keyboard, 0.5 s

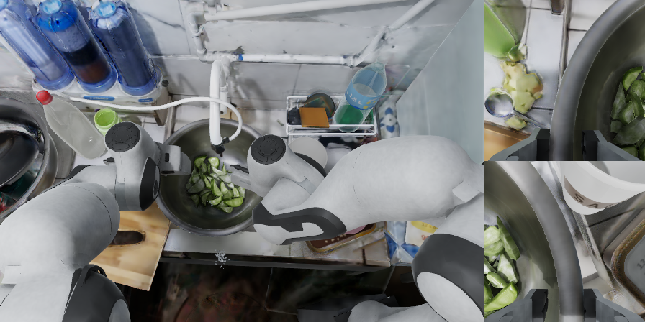R 73 911 272, 8 100 -4, 91 -9 -41, 29. L -233 909 338, 1 99 10, 100 -1 0, 25. Camera 1009, 0 93 38, 100 0 0

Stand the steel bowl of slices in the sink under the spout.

R> d6 f45 w30 x5 L> d6 f45 w29 x5
